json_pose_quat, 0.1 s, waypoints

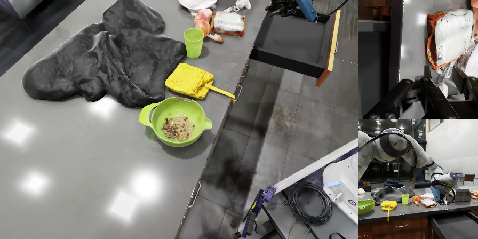R 727 -185 116, 54 44 -72, 49 53 69, 33. Camera 55 621 763, 46 -23 -86, -46 -89 -1
{"arm": {"position": [0.727, -0.185, 0.116], "rotation": [0.176, 0.356, 0.856, 0.331], "gripper": 0.033}}

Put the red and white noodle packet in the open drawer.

{"arm": {"position": [0.790, -0.128, 0.126], "rotation": [0.162, 0.344, 0.866, 0.326], "gripper": 0.032}}
